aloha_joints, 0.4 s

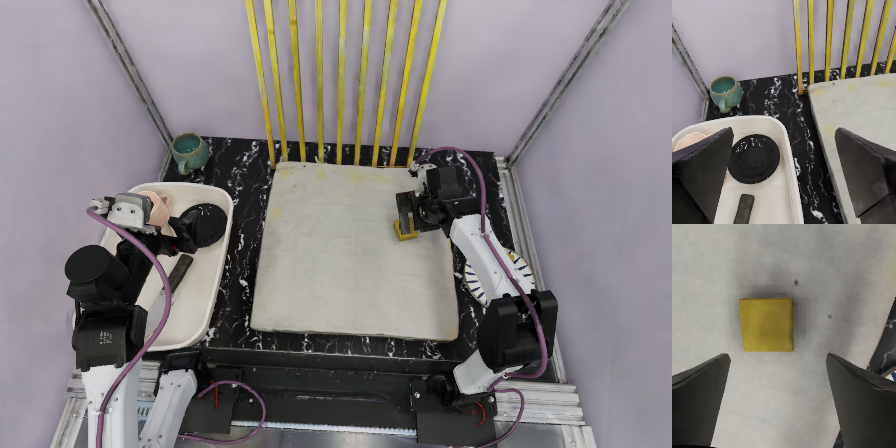R joints 12 97 80 -39 -2 -2, 400 -212 154, 54 16 -83, 27 -96 -1, 79. L joints 9 38 59 -22 16 4, 259 307 390, 99 -12 -2, -12 -99 -6, 87. Camera -88 -7 985, 49 1 -87, 5 -100 2
[0.155, 0.666, 1.021, -0.386, 0.282, 0.063, 1.00, 0.213, 1.688, 1.394, -0.687, -0.040, -0.042, 0.91]

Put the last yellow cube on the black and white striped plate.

[0.155, 0.666, 1.021, -0.386, 0.282, 0.063, 1.00, 0.230, 1.696, 1.391, -0.651, -0.033, -0.044, 0.92]
